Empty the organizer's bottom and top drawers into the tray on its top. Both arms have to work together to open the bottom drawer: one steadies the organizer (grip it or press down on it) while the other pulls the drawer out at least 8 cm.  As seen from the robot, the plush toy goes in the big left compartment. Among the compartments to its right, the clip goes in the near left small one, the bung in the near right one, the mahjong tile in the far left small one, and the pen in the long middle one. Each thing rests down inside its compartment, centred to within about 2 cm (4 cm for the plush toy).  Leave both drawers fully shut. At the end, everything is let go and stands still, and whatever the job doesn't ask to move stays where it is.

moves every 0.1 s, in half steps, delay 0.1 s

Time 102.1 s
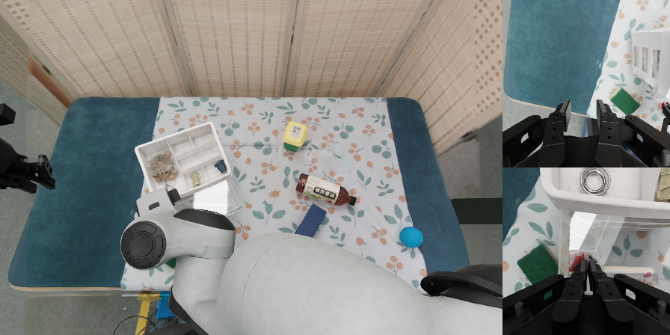C564 R450679295489593534591495541004e537552230 L386631305501600500597499523032e442550199

R518480503522504509500
R518478505514504505500
R514476507508504504489
R512476509506504502486
R512476511506504502488
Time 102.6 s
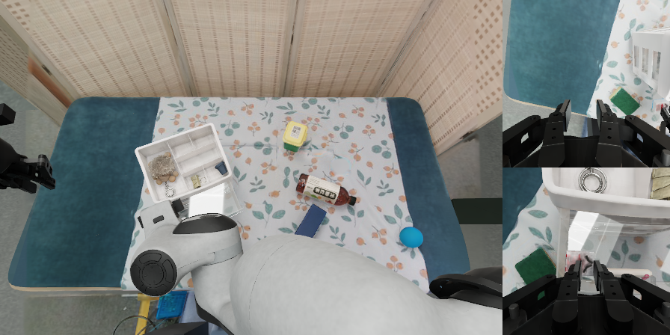C564 R451680294486590542591495541010e538552230 L386631305501600500597499523032e442550199

R514476511506504502500
R514480509506504502500
R512484505
R510492498
R506500496
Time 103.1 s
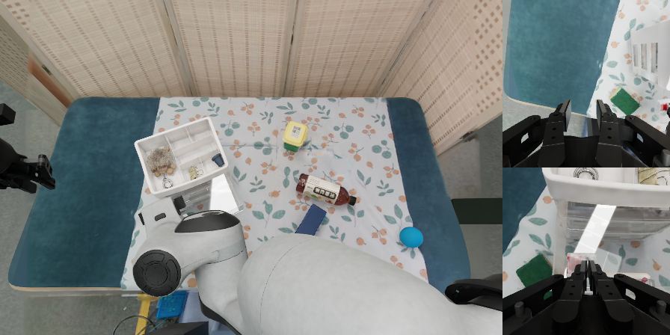C564 R452677295485588545592496539004e540551229 L386631305501600500597499523032e442550199

R504506496
R502508498
R500508500
R500506502
R498504504
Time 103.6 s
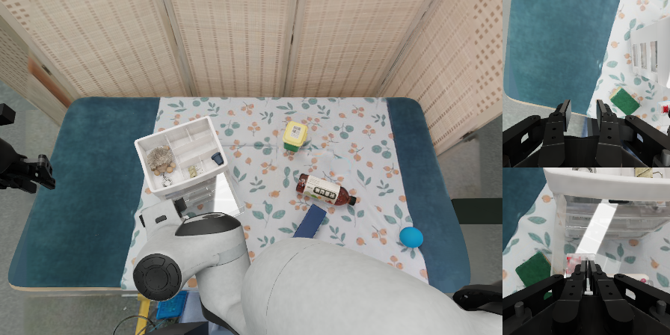C564 R453676294486588545592495539004e541551228 L386631305501600500597499523032e442550199

R498504504
R498504504
R498504504
R498504504
R498504504
R498504504
R498504504
R498504504
R498504504
R496502504
R496502504
R496500504
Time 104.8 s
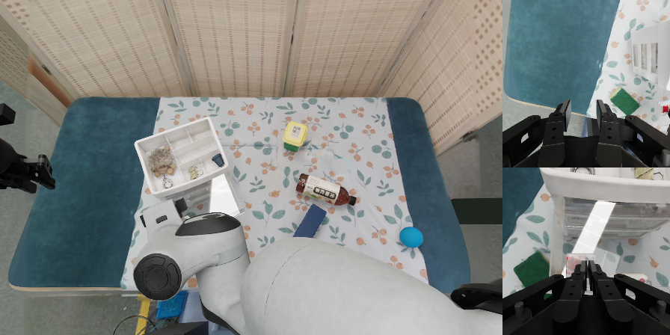C564 R453677294486588545592495539004e541551228 L386631305501600500597499523032e442550199

R496498504
R496498504
R496498502
R496498500
hold
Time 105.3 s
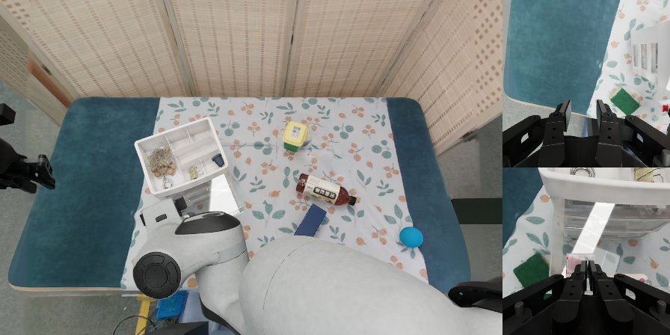C564 R453677295486588545592495539004e541551229 L386631305501600500597499523032e442550199

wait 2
R500500500492500498496
R502502504482500495514
R504502506474500493500
R506502510472500493500
R504502508470500493489
